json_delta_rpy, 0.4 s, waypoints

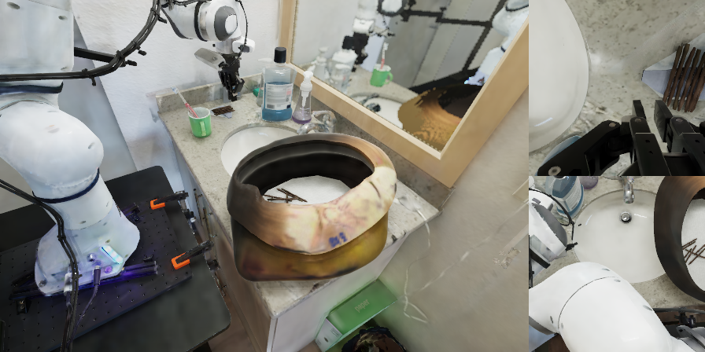R 524 351 89, 1 -2 -100, -15 99 -2, 16. Camera 128 -498 565, 40 60 -69, 85 -52 3

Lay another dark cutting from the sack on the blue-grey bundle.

{"arm": {"position": {"x": -28.9, "y": -167.2, "z": 55.8}, "rotation": {"roll": 1.0, "pitch": 1.1, "yaw": 28.9}}}
